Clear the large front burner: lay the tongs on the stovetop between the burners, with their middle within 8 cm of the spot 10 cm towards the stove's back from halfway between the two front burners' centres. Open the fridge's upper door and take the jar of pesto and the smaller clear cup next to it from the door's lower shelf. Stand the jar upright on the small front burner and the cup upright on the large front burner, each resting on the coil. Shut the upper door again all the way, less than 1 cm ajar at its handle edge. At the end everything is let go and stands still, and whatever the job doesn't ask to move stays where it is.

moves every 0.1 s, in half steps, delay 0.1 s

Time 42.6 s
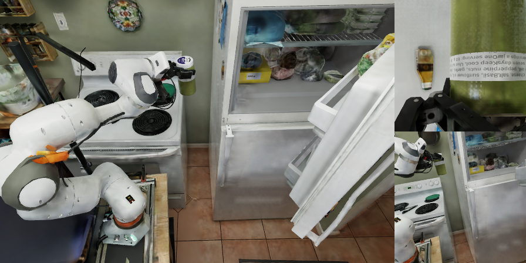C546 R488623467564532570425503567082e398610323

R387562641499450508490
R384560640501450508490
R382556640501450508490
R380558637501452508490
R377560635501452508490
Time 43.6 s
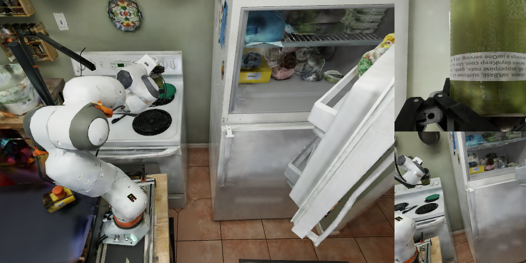C546 R439646511509536593400504508082e419600353

R354566592503450508490
R347568579504450510490
R339568568504450510490
R330568550502448510490
R324568537502448510490
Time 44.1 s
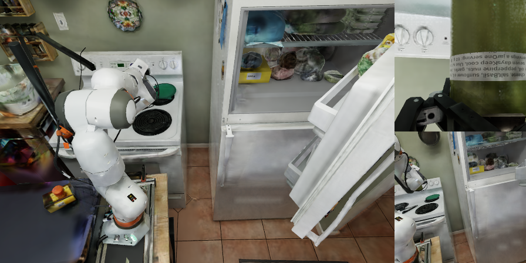C546 R411660523479536591403504476082e431602371

R320564517502446510490
R318562505502448510490
R317558485502448510490
R316554471502448510490
R315548453502448510490
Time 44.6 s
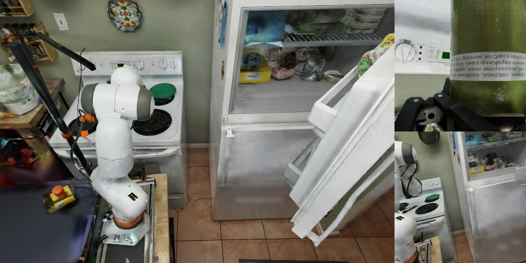C546 R379673523451537579416504446082e440609387

R319544438500450512490
R322538423500452512490e540554568
R326534410500452512490e542558564
R332530395498452511490
R342532385495452509490
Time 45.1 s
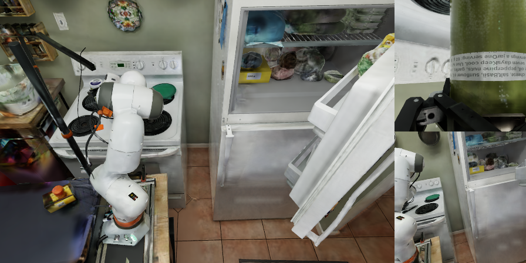C546 R348682509429536560436503423082e445617399

R361528388495456507490
R376524394495460507490
R401520412493466509490e567588557
R418518425492470510490e588614562
R444526449492478512490
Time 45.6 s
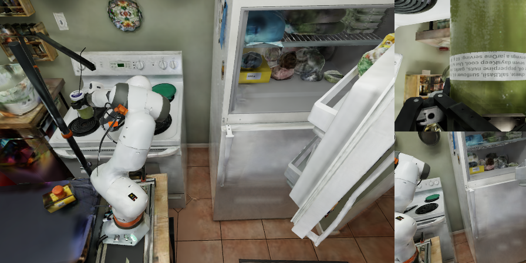C546 R328690491417539540459506409082e451627407

R465534472493486516490
R475542486490494514490
R472548480493494509490
R467538473493496509490
R462526466493494509490e481514518
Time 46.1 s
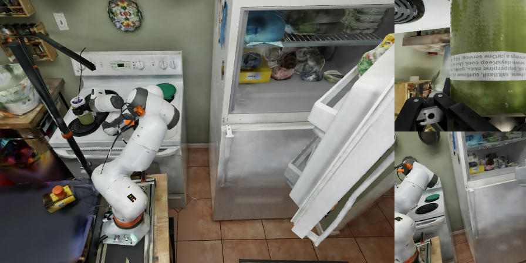C546 R328699492415537537462504408082e458638413

R463510462493494507490e488508510
R469498461493494507490
R473494464493496507490
R473494464493496507490
R473494464493496507490
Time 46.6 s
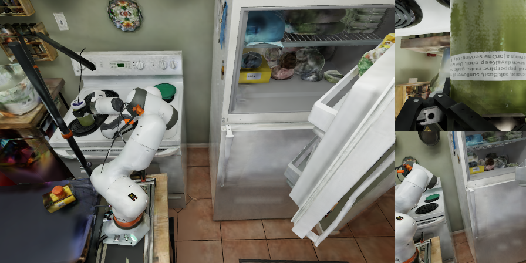C546 R327701492414536537462504407082e456640415

R473494462493496507490
R473494464495496507490
R481494473497496505490
R491496485e500498498
R502496500
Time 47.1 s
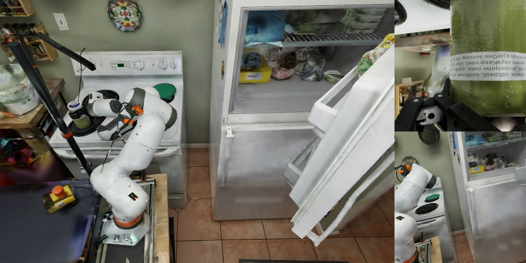C546 R322701487412534533465500406082e455640415

R507496505
R507496505
R505496505
R505496503
R500496502
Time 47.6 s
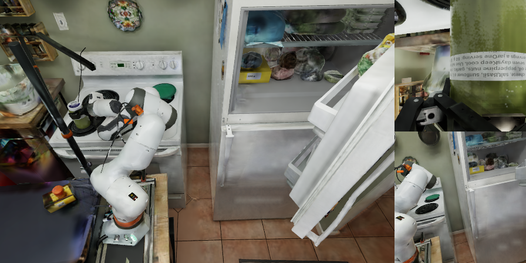C546 R323701487412534534464500407082e455640415

hold
hold
hold
hold
hold
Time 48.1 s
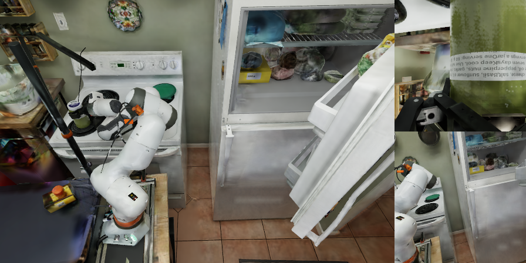C546 R323700487412534534464500407082e456640415

hold
R500502500500500498514
R500502500500500498507
R500502500500500498507
R502508500
R506504499
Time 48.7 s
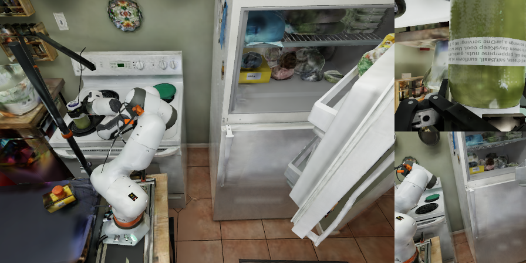C546 R322697488412532534464501407088e456639415

R508490499e533512492
R515474495e554516485
R525464490
R551478479
R574492471494502503500e621564463
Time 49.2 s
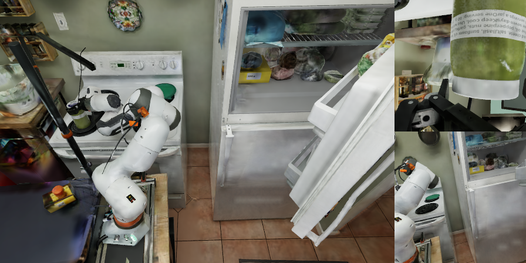C546 R325691487413536535464504407088e464641411

R589502460493500505500e634582452
R591504454493498505500
R580502468495502507500
R566496482498506511500e540492459
R564502515497514507500e492442467
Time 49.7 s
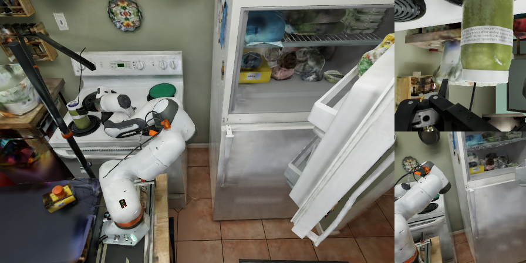C546 R343690484414535538460501408088e480645402

R566506541498520500500
R590512572496532490500e439382464
R614512598491542485500
R637508610492550479500
R651504612492554477500
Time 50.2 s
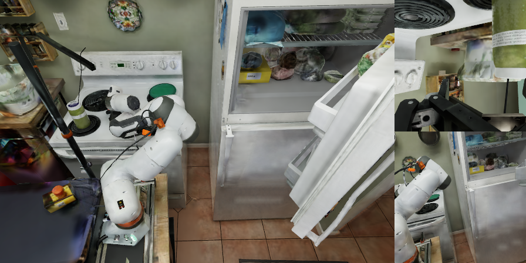C546 R358690497422536551444497417088e477635396

R666500603490560477500
R673494594488564480500
R681484574489568484500
R687476559489570486500
R692468532492574487500
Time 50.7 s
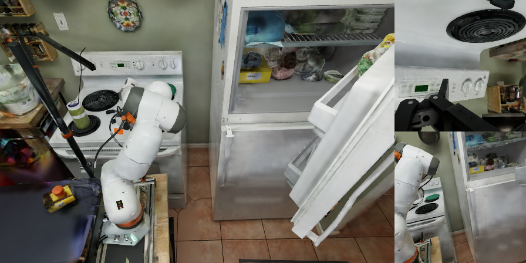C546 R389689515449546573417498444088e461616386

R694466509492576489500
R696462480492578491500
R696458460493578493500
R694456438495578493500
R688452423497576492500
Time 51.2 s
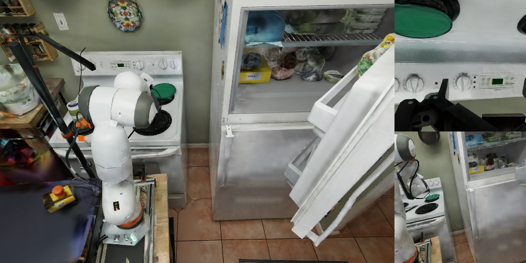C546 R422681516485551585401497484088e436603372

R681440408501574494500
R669428398503572495500
R657426387503570495500
R650428381504568497500
R642434372504564499500
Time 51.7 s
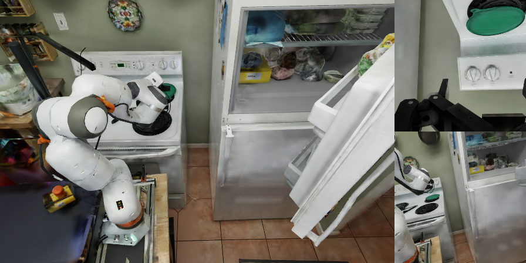C546 R455668501524550583404501527088e412601356

R637440367502560500500
R630448362502558500500
R626454360500556502500e462526389
R621460357500554502500
R617462356498552502500
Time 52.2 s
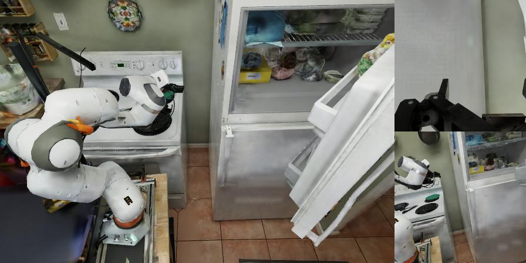C546 R478654481551546573418500557088e404604337

R615466354496548501500
R615466354496546501500
R613470355494546503500
R613472355494544503500
R615472354492544503500
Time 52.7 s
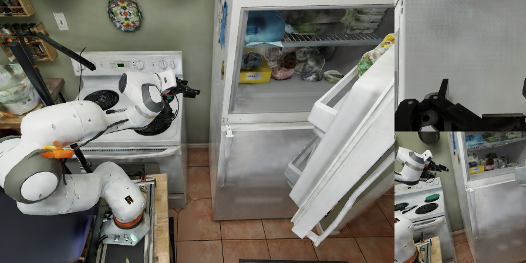C546 R502640453573543552443498582088e395610325

R619472354492544503500e460518505
R619472356492542503500e465510522
R622470359490542504500
R624472361491542506500
R626474362491542508500
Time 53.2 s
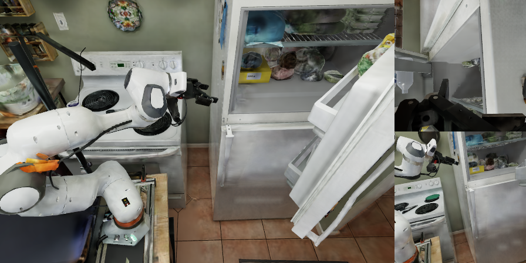C546 R523630425586542530468498595088e388614325

R631476364492542510500
R635480367492542512500
R642486372490540514500e551450583
R649492375491540516500e570444587
R657500375491540518500
